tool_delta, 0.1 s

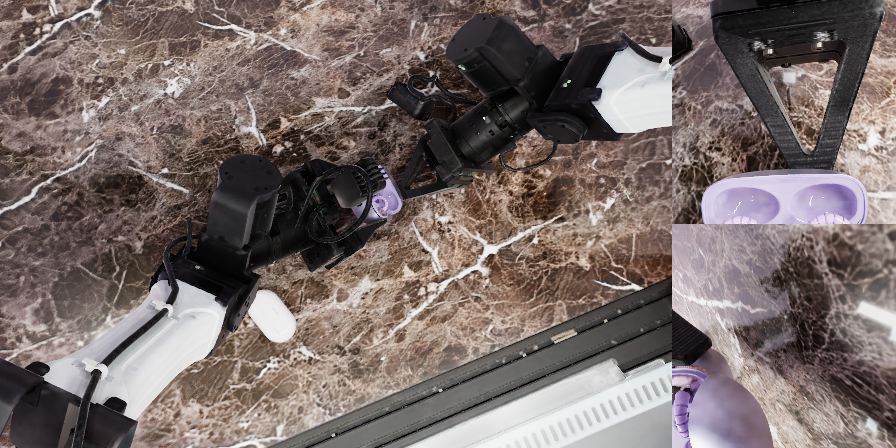R 80 708 176, -69 59 -42, 57 80 19, 0. L 28 701 162, 77 50 40, 46 2 -89, 65. Camera 753, 0 98 19, 100 0 0

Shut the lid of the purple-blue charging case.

R508470497504505493500 L497500501500500500495
